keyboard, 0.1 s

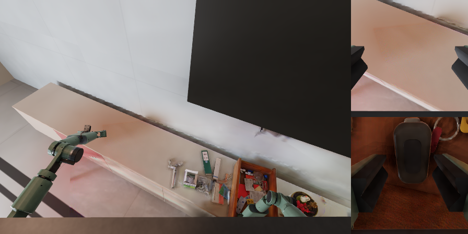R 422 1131 180, -7 99 -13, 99 5 -9, 43. L -439 787 565, 2 68 73, 100 -3 0, 75. Base. Camera 1181, 1 75 66, 100 -1 0

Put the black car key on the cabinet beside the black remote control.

R> a1 f1 s1
